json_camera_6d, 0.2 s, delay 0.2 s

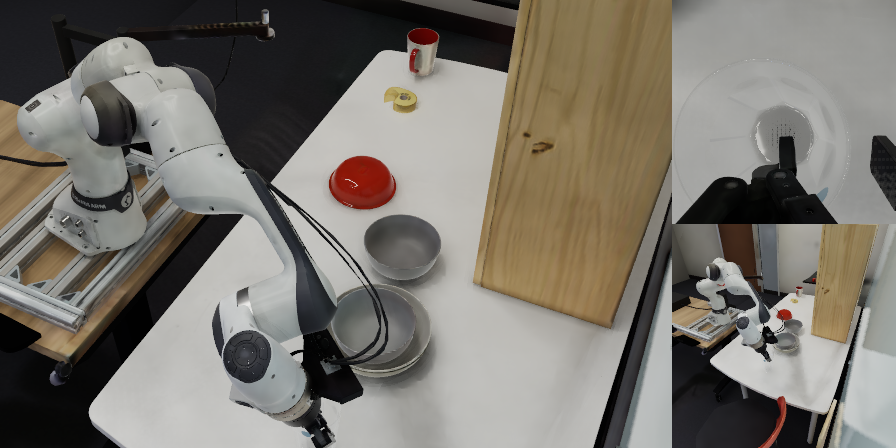R -26 340 1446, 27 48 83, 46 69 -55, 44. Camera 1406, 0 -71 -70
{"arm": {"position": [-0.026, 0.340, 1.446], "rotation": [0.843, -0.537, 0.035, 0.464, 0.693, -0.552], "gripper": 0.044}}

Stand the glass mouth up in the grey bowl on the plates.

{"arm": {"position": [-0.017, 0.345, 1.452], "rotation": [0.841, -0.541, 0.019, 0.451, 0.680, -0.579], "gripper": 0.004}}
